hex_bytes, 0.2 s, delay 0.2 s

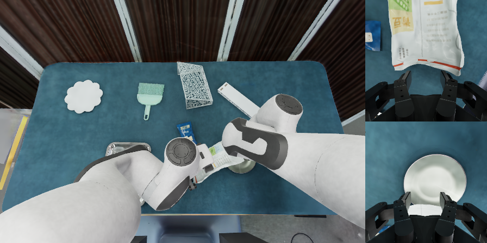R 212 785 196, -13 99 -9, 41 -3 -91, 50. L 3 789 101, 3 100 -2, 42 -3 -91, 50. Camera 849, -1 93 36, 100 1 0

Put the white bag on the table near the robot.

7248BA8318167FB89669672D82F8017F17FF895696
